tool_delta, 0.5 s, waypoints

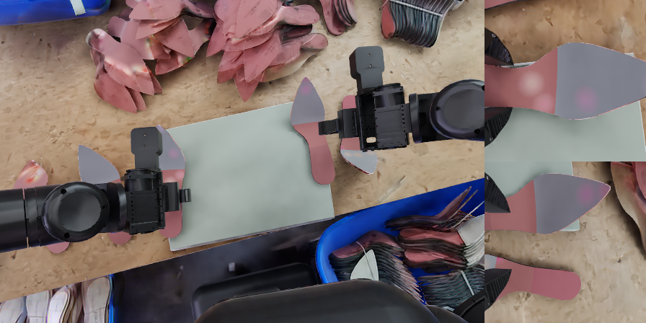R 220 650 280, -4 94 33, 99 0 11, 63. L -161 697 129, -2 98 20, 100 0 9, 48. Camera 760, 0 96 29, 100 0 0

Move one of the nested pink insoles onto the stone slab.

R531571499495497517501 L500499501500500500480
